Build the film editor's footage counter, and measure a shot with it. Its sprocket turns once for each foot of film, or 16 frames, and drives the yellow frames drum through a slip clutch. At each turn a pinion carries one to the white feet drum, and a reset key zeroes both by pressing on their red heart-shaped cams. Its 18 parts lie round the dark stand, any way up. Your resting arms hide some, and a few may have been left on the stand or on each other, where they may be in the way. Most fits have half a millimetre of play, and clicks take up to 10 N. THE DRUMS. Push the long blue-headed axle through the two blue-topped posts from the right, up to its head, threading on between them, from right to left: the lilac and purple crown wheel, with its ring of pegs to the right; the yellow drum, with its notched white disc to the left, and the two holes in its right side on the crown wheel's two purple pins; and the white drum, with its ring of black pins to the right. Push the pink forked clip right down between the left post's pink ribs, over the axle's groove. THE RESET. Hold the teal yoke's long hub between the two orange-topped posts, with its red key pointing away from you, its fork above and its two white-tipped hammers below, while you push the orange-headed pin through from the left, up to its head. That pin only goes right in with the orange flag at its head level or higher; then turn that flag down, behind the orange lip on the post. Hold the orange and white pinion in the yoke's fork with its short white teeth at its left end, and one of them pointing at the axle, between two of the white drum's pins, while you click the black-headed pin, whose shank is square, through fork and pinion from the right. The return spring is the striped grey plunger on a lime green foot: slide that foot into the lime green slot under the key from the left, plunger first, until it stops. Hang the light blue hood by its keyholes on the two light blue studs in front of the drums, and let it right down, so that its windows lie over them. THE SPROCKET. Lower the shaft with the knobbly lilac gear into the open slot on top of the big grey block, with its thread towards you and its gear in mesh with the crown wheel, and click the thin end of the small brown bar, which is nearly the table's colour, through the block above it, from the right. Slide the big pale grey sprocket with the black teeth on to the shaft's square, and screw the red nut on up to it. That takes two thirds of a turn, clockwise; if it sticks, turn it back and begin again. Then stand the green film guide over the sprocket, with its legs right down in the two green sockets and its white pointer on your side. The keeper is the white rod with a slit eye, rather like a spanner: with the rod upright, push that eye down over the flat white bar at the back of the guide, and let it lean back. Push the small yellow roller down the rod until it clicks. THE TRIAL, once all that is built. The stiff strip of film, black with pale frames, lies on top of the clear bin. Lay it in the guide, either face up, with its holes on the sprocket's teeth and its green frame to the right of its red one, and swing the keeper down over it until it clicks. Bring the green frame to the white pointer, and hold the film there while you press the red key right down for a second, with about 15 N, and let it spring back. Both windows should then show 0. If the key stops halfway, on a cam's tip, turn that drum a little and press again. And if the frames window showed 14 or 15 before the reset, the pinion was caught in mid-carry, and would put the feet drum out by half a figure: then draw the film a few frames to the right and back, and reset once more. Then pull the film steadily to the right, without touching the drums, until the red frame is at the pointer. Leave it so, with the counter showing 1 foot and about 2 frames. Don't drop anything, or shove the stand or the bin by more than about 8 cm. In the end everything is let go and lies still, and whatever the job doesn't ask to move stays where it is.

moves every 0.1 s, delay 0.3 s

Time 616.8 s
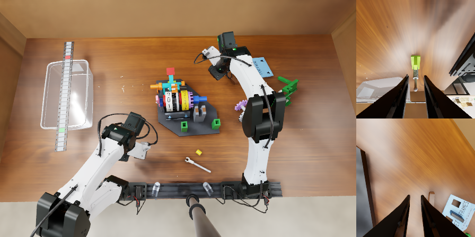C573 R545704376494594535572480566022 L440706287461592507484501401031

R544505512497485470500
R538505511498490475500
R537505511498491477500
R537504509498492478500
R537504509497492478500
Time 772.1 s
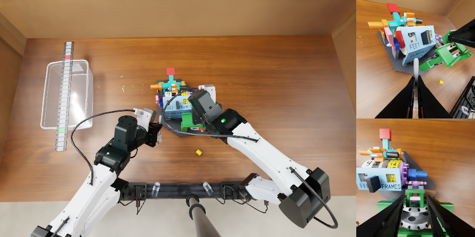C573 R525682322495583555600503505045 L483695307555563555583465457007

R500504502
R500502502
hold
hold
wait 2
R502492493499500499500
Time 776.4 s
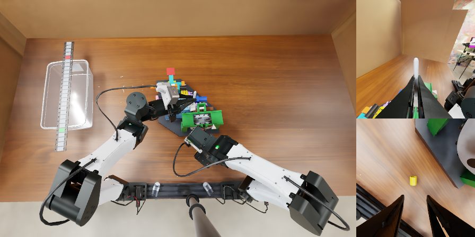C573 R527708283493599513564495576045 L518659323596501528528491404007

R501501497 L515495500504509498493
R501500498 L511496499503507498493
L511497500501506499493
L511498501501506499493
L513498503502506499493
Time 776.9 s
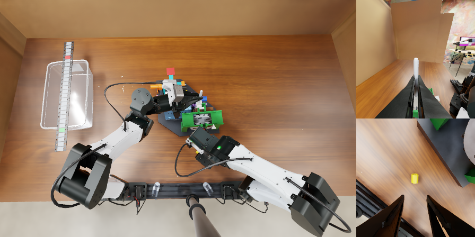C573 R528709282492599510564497576045 L523658323598495518518498402007

L511499502501505499493
L509499500500504499493
L506497499500503499493
L506497500
L506497500
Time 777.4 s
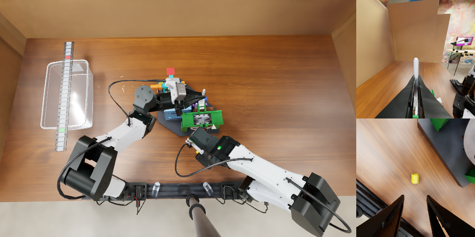C573 R528709282492599510564498576045 L525658324599493514514499401007

L506497500
L504498499
L503499499
hold
hold
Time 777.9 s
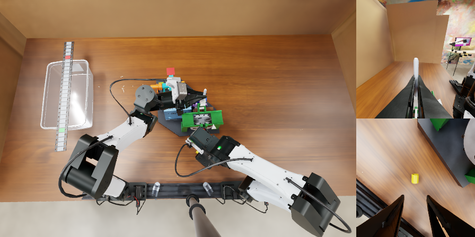C573 R528709282492599510564498576045 L526658324599493512512499401007

hold
hold
R494508505501500501489
R489514509502500502489
R490514508501500501494
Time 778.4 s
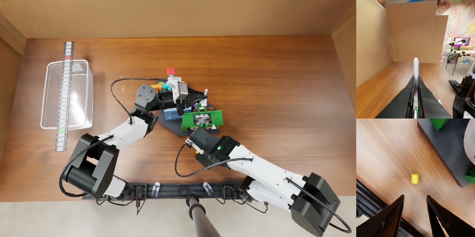C573 R528709282492599510564498576045 L527657324599493511511499401007

R493516505
R493516505
R494517504
R496513502
R497511501
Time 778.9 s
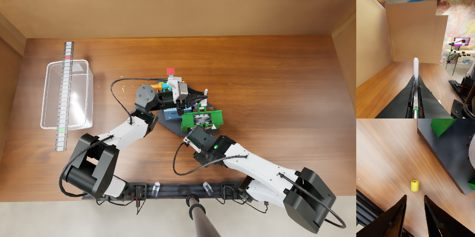C573 R525713284489599512564498576034 L527657324599493511511499401007

R496511502499500499500
R496512502
R496513502499500498500
R496512502
R497511501499500498500
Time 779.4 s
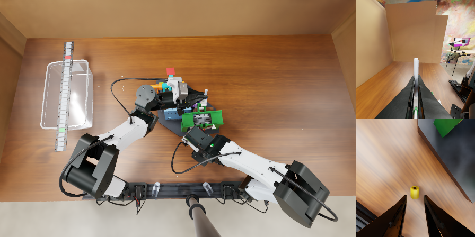C573 R524717285490599511564498576034 L527657324599493511511499401007

R498508500
R498505500
R497504501
R497504501
R498503501
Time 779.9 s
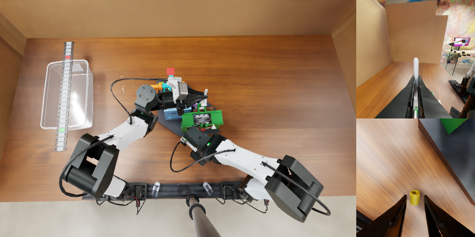C573 R523719285492599510564498576034 L527657324599493511511499401007

hold
hold
hold
hold
hold
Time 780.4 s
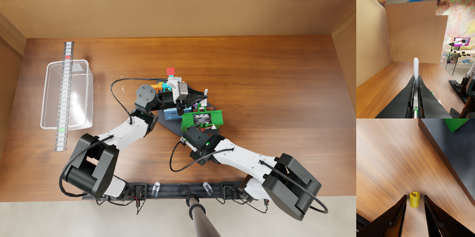C573 R523721286492599510564498577034 L527657324599493511511499401007

hold
R499499501500500500495
R499499501500500500495
R499499501500500500495
R499498501500500501495
R499498501500500501495
R499498501500500501495
R499498501500500501495
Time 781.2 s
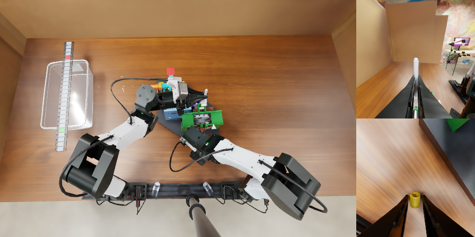C573 R523721285492599510564498576027 L527657324599493511511499401007

R499498501500500501495
R499498501500500501495
R499499501500500501495
R499499501500500500495
R499499500500500500495
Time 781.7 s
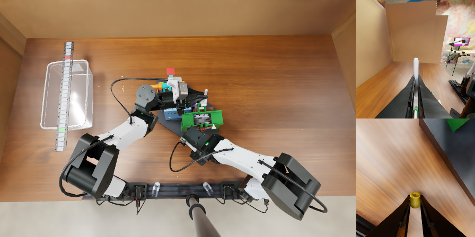C573 R523721285492599510564498576018 L527657324599493511511499401007

R499499501501500500495
R499499500500500500508
hold
hold
hold
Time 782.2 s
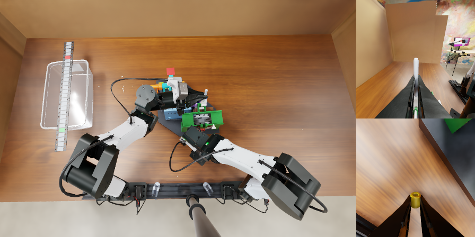C573 R523721286492599510564498576017 L527657324599493511511499401007

hold
hold
R508491494499500499490
R516483488498500498490
R517473486
R515470488500500501490
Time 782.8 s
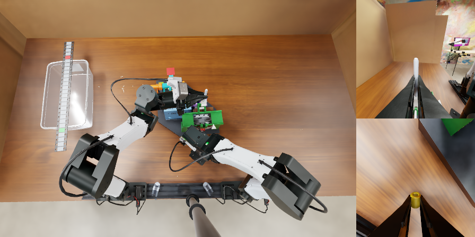C573 R523720285493599509564498576017 L527657324599493511511499401007

R515469486498500502490
R515468484497499503490
R512473486497499504490
R511473485496499505490
R513472482494500505490
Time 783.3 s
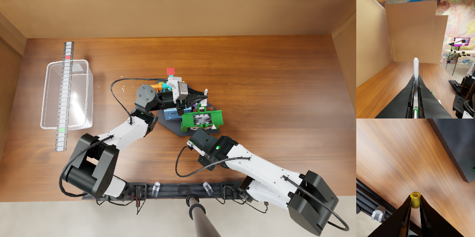C573 R532710278497600505565498576017 L527657324599493511511499401007

R514470479494500507490
R507477485496499507490
R504476485497501509490
R505472482496503510490
R507467480496505512490
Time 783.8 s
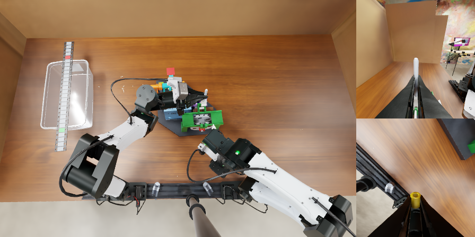C573 R540697270493600498566506575017 L527657324599493511511499401007

R497465490499509516490
R489465499501512519490
R481468512502515520490 L500503500501500500493
R478471519502516520490 L500506500
R483481514500512514490 L500507500
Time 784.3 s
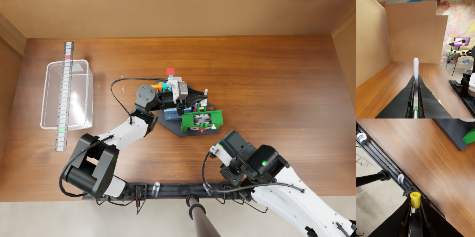C573 R543685266480598498571516569017 L527657324599493511511499401007

R482483519501511513490 L500509500500500501493
R480483526502512513490 L499511499
R481484528502512513490 L499511499
R483486530501512512490 L499514499
R483486533502512513490 L499516499499499502493
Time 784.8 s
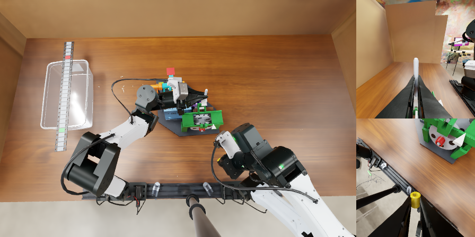C573 R537675273461592509577527557017 L527658324599492511511500401007

R483484536503512513490 L499518498499499503493
R485486537503511513490 L498515498
R488486538503511512490 L498515498498499502493
R489487539504511512490 L498515497497499502493
R492491527502508509490 L498515497497499502493
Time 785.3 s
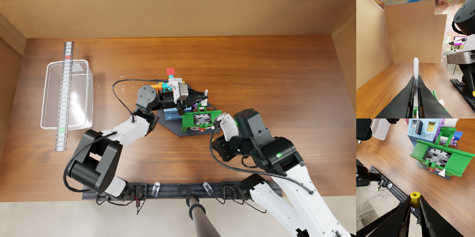C573 R532669287450583523581536546017 L527659325599492510511502401007

R496493528503508509490 L498513497497499502493
R498493534505508510490 L498513497497499502493
R500494541506510510490 L499509498
R500501525501506507490 L499505500
R508510522502506505490 L500502501
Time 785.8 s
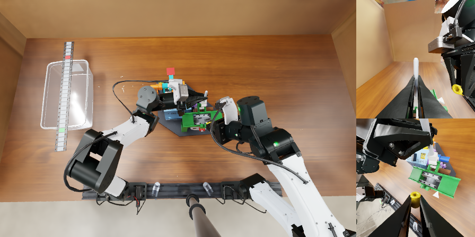C573 R529663304443572540581543539017 L527661324599493511511501401007

R515514527506508505490 L499502501
R518518526506508504490
R521525512503506501490
R522527502503504499490
R521526497503502498490
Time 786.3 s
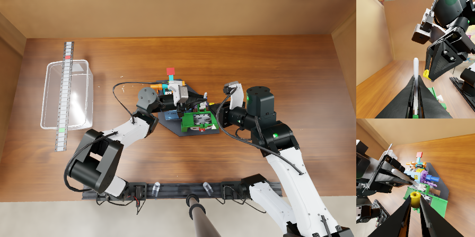C573 R533661316443561554582546535017 L527663324599494511511500401007

R518521496505501497490
R511516496504499498490
R508515494502499498490
R507515494
R506515494501499498490
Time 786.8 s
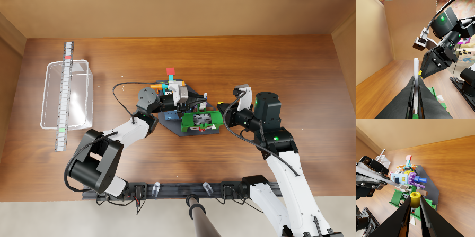C573 R541668319448559562585543530017 L527663324599494511511500401007

R506515494
R506514494501499498490
R506514494
R505514494501500498490
R504513495
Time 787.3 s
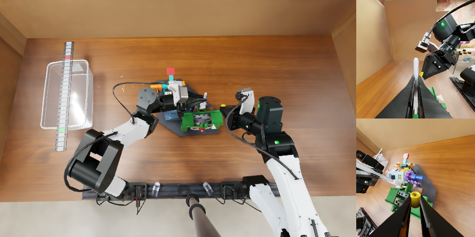C573 R544672317450559563586541530017 L527663324599494511511500401007

R503511497
R502509498
R502509498
R502509498
R502509498
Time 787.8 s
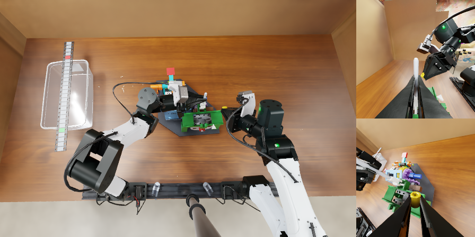C573 R545673316450559564586541530017 L527663324599494511511500401007

R502508498
R501504499
hold
hold
hold
hold
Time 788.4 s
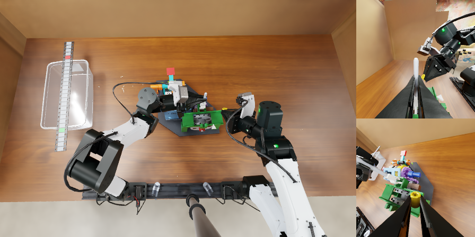C573 R545675316451559564587540530017 L527663324599494511511500401007

L500501500
L500503500501501500493
L499506501
L499508502500502501493
L499509501
L500507500
L500505500
L500505501
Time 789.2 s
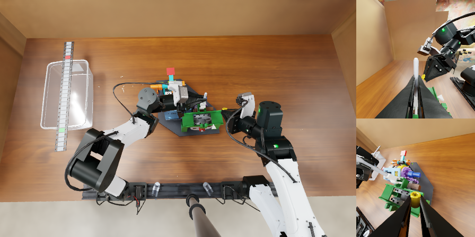C573 R545675316451559564587539530017 L527664324599494511511500401007

L500505501
L500504501
L500503501
hold
hold
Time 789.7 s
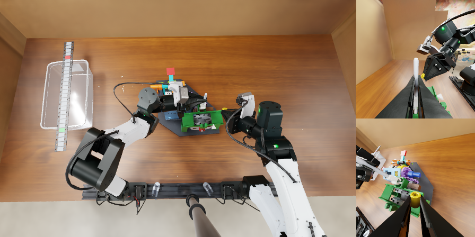C573 R545675316451559564587539530017 L527665324599495510510500400007

hold
L500498501
L500498501
L500498501
L500498501
hold
L500498501
L500498501
L500499501
L501500501
L501501500
L500501500
L500500500
L500501500
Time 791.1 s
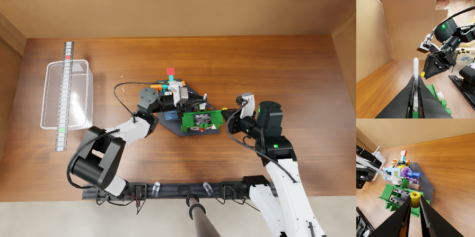C573 R545675316451559564587539530017 L527666324599495510510499400007

L500502500
L500503500
L500504500
L500506499
L501506499
